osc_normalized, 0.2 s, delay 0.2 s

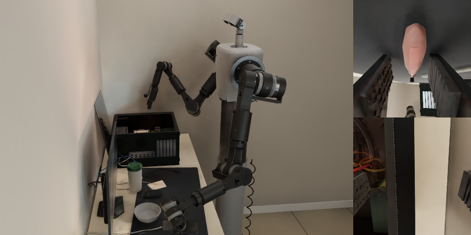R 479 -425 271, 30 1 -95, 2 -100 -1, 80. L 368 563 17, -13 -72 -68, 98 -17 -1, 30. Camera 513 1776 982, -9 -93 -34, -99 10 0

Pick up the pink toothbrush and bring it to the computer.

[0.000, 0.000, 0.000, 0.000, 0.000, 0.000, -1.00, 0.002, 0.001, 0.000, 0.004, 0.003, 0.004, 1.00]
